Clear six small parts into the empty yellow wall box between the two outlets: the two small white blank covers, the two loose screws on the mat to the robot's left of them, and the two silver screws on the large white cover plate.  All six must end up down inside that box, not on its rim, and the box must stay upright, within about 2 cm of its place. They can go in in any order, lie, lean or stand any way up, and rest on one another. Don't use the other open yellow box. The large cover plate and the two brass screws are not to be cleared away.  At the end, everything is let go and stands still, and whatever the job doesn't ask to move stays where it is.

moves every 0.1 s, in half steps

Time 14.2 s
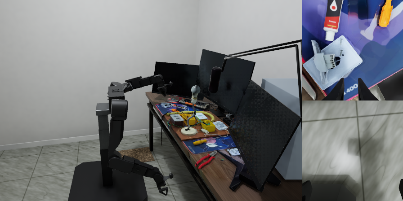C520 R526806595537592508518501402099e438730575 L533675758534594490470501404016e445648792

B519494502
B519493502
B519493502
B519493502
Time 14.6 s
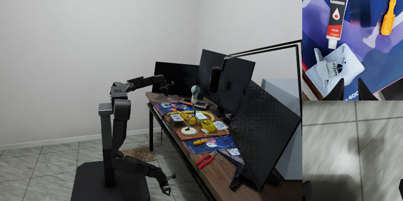C520 R531806595537592508519501402099e444730575 L538675758534594491471501404016e450648792

B520493502
B520493502
B520493502
B519494502
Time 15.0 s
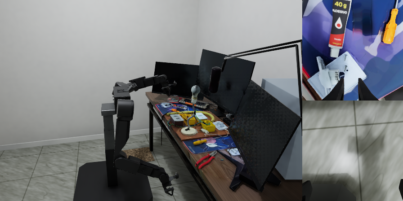C520 R536806594537592508519501402099e449730574 L542675758534594491471501404016e455648792

B519494502
B519494502
B519493502
B515495501
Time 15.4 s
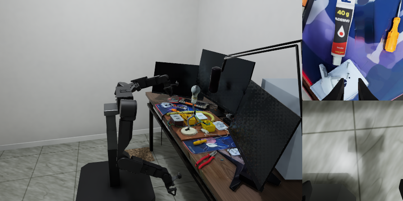C520 R541806594537592508519501402099e453730574 L547675758534594491471501404016e459648791

B510496501
B505497501
hold
hold
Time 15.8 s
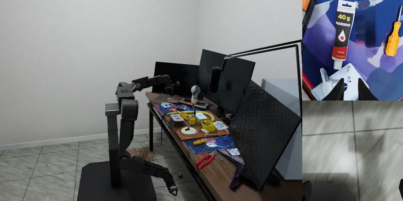C520 R543806594537592508519501402099e455730574 L549675758534594491471501404016e461648791

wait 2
L497518504502506509500
L494538509507514518500
L493546513510516524500
L495544515509516526500
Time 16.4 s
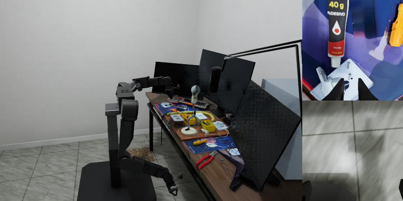C520 R543806594537592508519501402099e456730574 L547682758521598492460501408016e463644791

L495542515511518527500
L497546514511518527500
L501544506510516520500
L501538504507510516500
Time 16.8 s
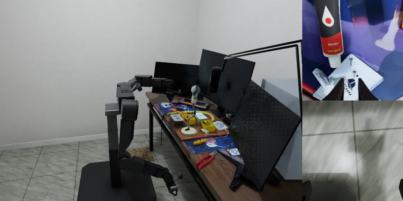C520 R543806594537592508519501402099e456730574 L546690761504600498449500414016e469637789

L499534504506508511500e524480490
L504518503503504507500e518474491
L504510501
L504514499
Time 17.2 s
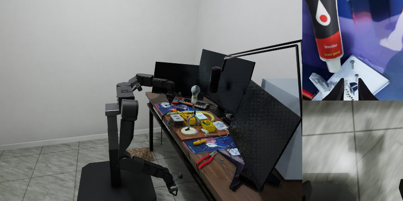C520 R543806594537592508519501402099e456730574 L545694761501600499447500415016e472633788

L500520498
L501522496e511480494
L500522498e514474492
L500510500
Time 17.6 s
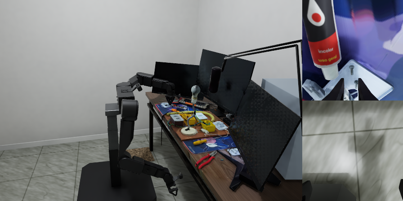C520 R543806594537592508519501402099e456730574 L545697762500600499447500415016e473631787

L507508497
L503512496
L503510496e511486494
L501508496e509486494
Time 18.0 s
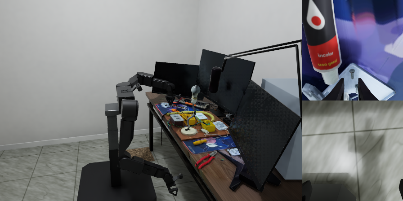C520 R543806594537592508519501402099e456730574 L545699761500600499447499415016e473630787

hold
L505498497
L505498495
L505500497
L502500498
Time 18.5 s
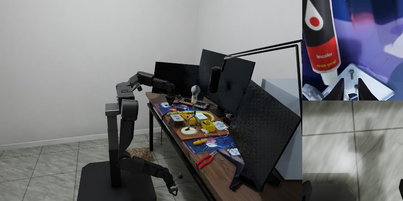C520 R543806594537592508519501402099e456730574 L545699761500600500447499415016e474629786

hold
hold
L500504500
L500508498
L500514500
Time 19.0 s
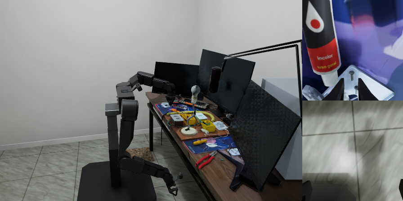C520 R543806594537592508519501402099e456730574 L546699761501600499447499415016e474629786

L498520498e511488494
L498518500e512482492
L496508501
L498506502
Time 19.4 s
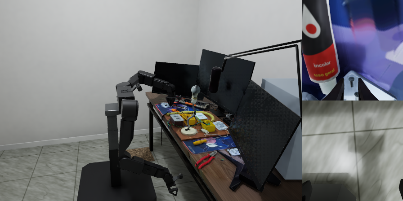C520 R543806594537592508519501402099e456730574 L546701761501600499446500416016e476627785

L498506502
L498506502
L496506499
L496506499
L496506499
L496504499
L496504499
L496504499
L496504499
L496504499
L496504499
hold
L498502500500500500495
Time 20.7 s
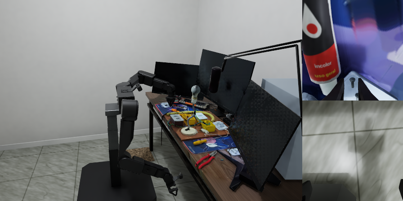C520 R543806594537592508519501402099e456730574 L546702761501600499447500415015e476627785

L498502500500500500495
L498502500500502500493
L498502500500502500494
L498502500502502500495
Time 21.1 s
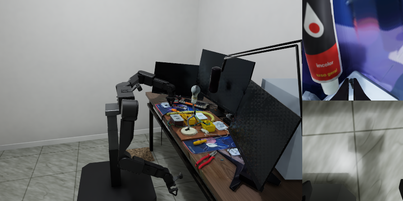C520 R543806594537592508519501402099e456730574 L546701761501600500447500415005e476627785

L498502500500500500495
hold
hold
L498502500502500500505
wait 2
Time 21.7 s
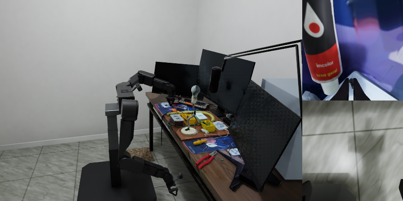C520 R543806594537592508519501402099e456730574 L546701761501600500447500415005e476627785

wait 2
L502490490
L503478482498500500500
L511468461498498498500
L525460444497496495500
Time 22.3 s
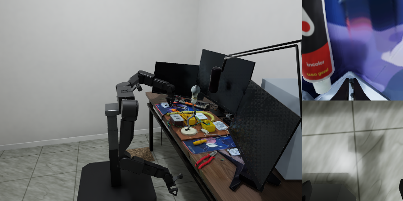C520 R543806594537592508519501402099e456730574 L545701758498600500450499413005e477626784

L536452428498498491500e537462475
L543446423498496489500e543456469
L527458452501500494500
L524468452499498494500
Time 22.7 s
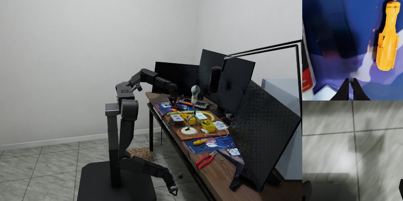C520 R543806594537592508519501402099e456730574 L550696746501600499453500412005e483621780

L527468446499490494500
L524466450499498494500
L530460441498500491500
L534456439496490491500
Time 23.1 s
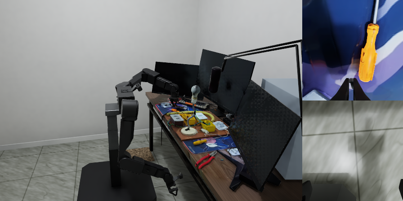C520 R543806594537592508519501402099e456730574 L552694738502600499459500409005e488620777

L530460451498498491500e526466472
L529458443498500491500e529462467
L529458446502490492500
L523468454499496494500
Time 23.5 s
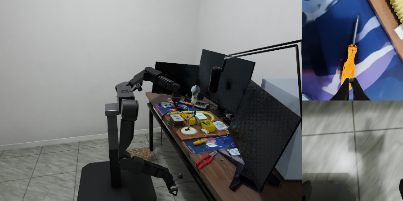C520 R543806594537592508519501402099e456730574 L556690729504600499463501407005e494616772

L524466441497498493500
L532458439496490489500
L526462448498496491500
L524460439498498491500
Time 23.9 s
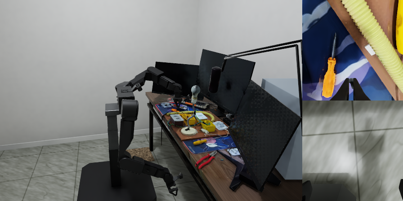C520 R543806594537592508519501402099e456730574 L559688719506600499468501405005e500614766

L528460438498490491500e529470457
L526462448498496491500e521468463
L529460444500498492500
L529466446497486493500
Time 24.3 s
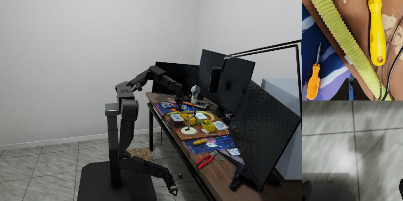C520 R543806594537592508519501402099e456730574 L562685710508600499474501403005e505611760

L527470456498492491500
L529468443498496491500
L533468443497488493500
L530472451497492493500
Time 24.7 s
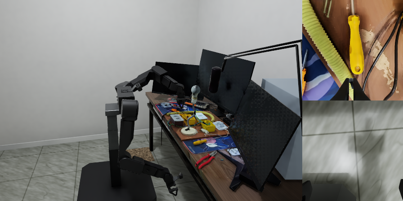C520 R543806594537592508519501402099e456730574 L565683700511599499478502403005e510610753

L531474443495494493500
L533476443495486493500e532512463
L531480453495490493500e526516470
L526492438495496495500
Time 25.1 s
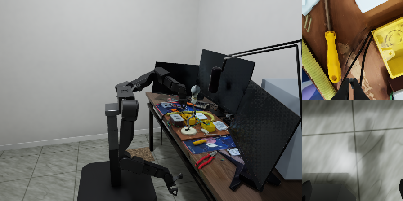C520 R543806594537592508519501402099e456730574 L568681690514599499482502402005e516611746

L528492440497488495500
L526488450496492497500
L522494441494496497500
L527498442494488497500e531526457
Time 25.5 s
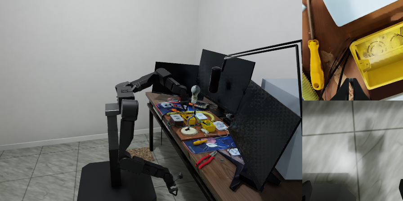C520 R543806594537592508519501402099e456730574 L571681681516599500487502401005e520612738

L523498454494490499500e525526466
L522506441494496497500
L524502448496490497500
L523500456496492499500
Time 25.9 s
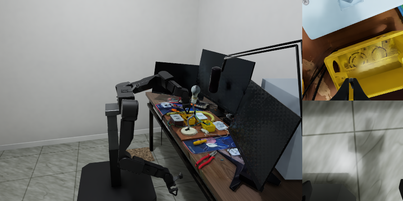C520 R543806594537592508519501402099e456730574 L573684671517599500490502401005e525617731

L517508456
L518512471494494499500
L518512479496494499500
L510512482
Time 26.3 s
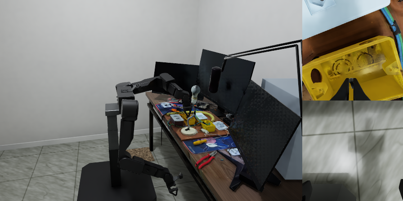C520 R543806594537592508519501402099e456730574 L574687666517599499490501401005e527620726

L512510490
L513514496496494499500
L513512498496494499500
L513502498
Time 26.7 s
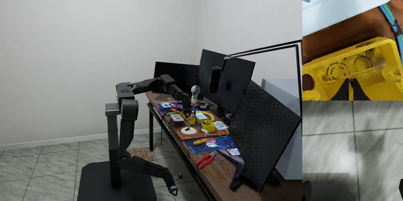C520 R543806594537592508519501402099e456730574 L574691666517599499490500400005e528622726

L513500498
L515502499
L513508498
L513506498
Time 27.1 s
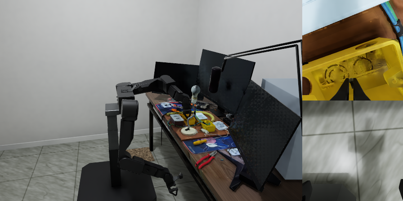C520 R543806594537592508519501402099e456730574 L573693665517599498490500400005e529624726

L515500499
L515494499
L515492499
L515492499
L515492499
L515492499
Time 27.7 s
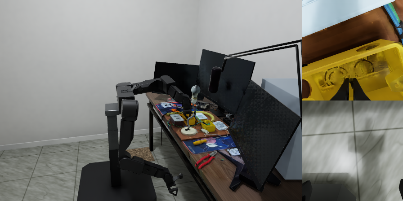C520 R543806594537592508519501402099e456730574 L574694666517599499491500400005e529624726

L511494498
L507496497
L502496498
hold
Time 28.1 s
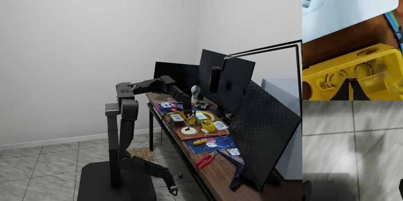C520 R543806594537592508519501402099e456730574 L575693666517598498492500400005e529624725

hold
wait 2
L500496500500500500517
L500494500500500500517
L499476504500504500512
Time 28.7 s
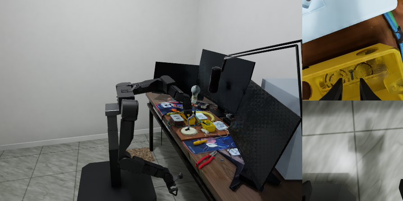C520 R543806594537592508519501402099e456730574 L575693665517599498492499400020e528624726

L498460508502506500500
L499440528502506498500
L495430548502508498500
L486448573502510500500
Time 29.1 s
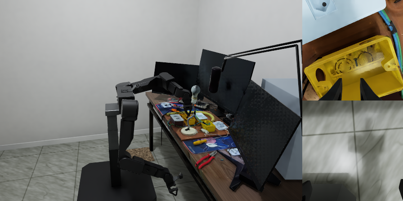C520 R543806594537592508519501402099e456730574 L574684669516599497486499401020e526618729

L478466581502512500500
L470484582504514503500
L470486580506514503500
L470490580506514501500
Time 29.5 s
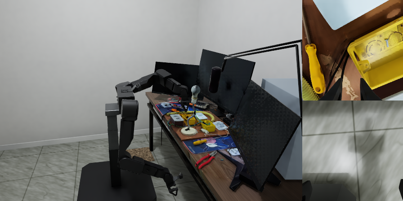C520 R543806594537592508519501402099e456730574 L570681684513599496476500403020e519614743

L470492580504516501500
L466498581504516503500
L470500582504516503500
L468500579504516503500
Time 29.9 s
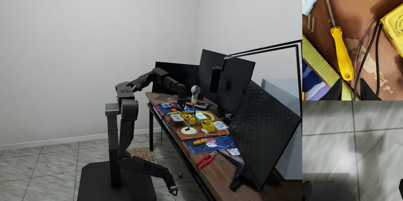C520 R543806594537592508519501402099e456730574 L566682698511599496464500407020e511614755

L468502579504516503500
L466502579503516505500
L467504577504516503500e447482545
L469506576504516503500e447482541
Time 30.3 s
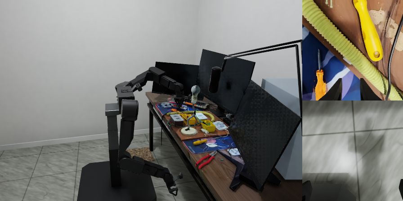C520 R543806594537592508519501402099e456730574 L561684712508600496452501412020e502614764

L467504577505516505500
L469508577504514503500
L468510579502512502500
L468508579502512502500
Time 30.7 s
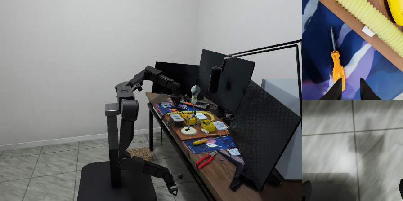C520 R543806594537592508519501402099e456730574 L555687725505600497440501420020e493615772

L470508580504510503500
L474508583504510503500
L476508583502508502500
L475506585502504502500
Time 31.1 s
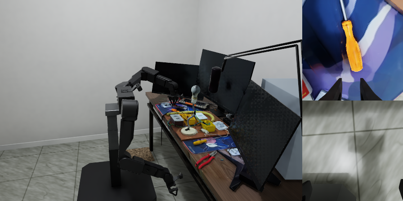C520 R543806594537592508519501402099e456730574 L550690738502600498431500427020e485617778

L475508585502504502500
L474512583502504502500
L475512579502502502500
L482508553
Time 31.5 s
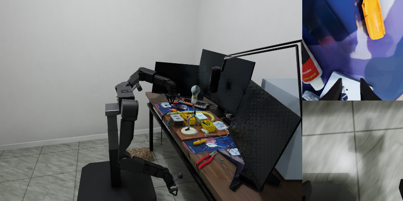C520 R543806594537592508519501402099e456730574 L545692751501600499427500432020e478619782

L487510544500498500500
L484514540
L481518543500498502500
L483518533
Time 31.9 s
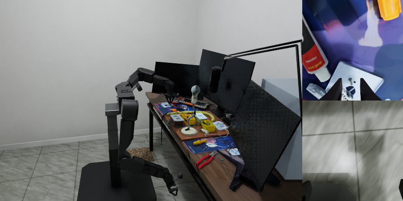C520 R543806594537592508519501402099e456730574 L544693757502600499426501433020e475620784

L487520524
L488520520
L486520522
L486520522
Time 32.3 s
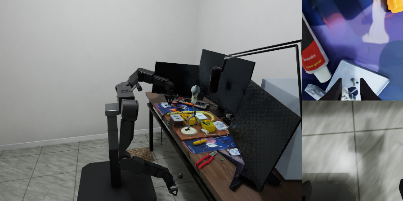C520 R543806594537592508519501402099e456730574 L543696759502600499425501433020e474621784

L488516518
L489518516e490518508
L489520514e490520508
L490518510
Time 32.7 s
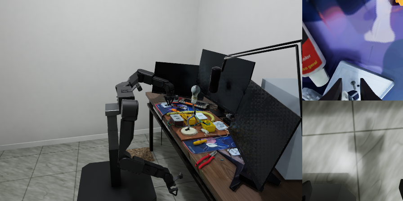C520 R543806594537592508519501402099e456730574 L542699760500600500426500433020e474623785

L494506511
L494502509
L494502509
L494502509
L494502509
L494502509
L495502507
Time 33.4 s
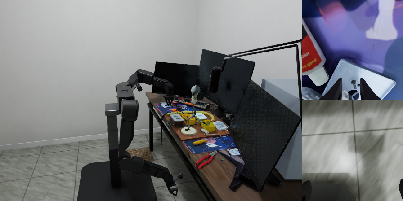C520 R543806594537592508519501402099e456730574 L542699761500600499426500433020e474624785

L497500504
L500500502
hold
L498500502
hold
L496500501
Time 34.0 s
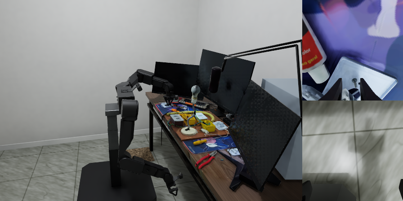C520 R543806594537592508519501402099e456730574 L542699762500600499427500432020e473624785

L494500499
L494504499
L494508497
L495512495
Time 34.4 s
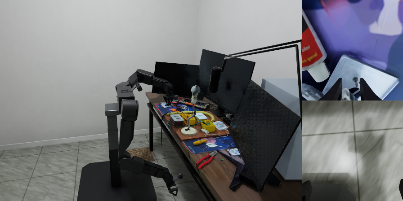C520 R543806594537592508519501402099e456730574 L541700762501600499427500432020e472624786

L497514495
L497512495
L497510495
L497508495
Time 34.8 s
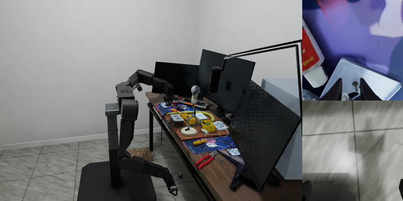C520 R543806594537592508519501402099e456730574 L541702762501600499427500432020e473625786

L497504495
L497502493
L497502493
L497502493
L497502495
L499502496
L499502496
L499502496
L499502496
L499500496
L499500496
hold
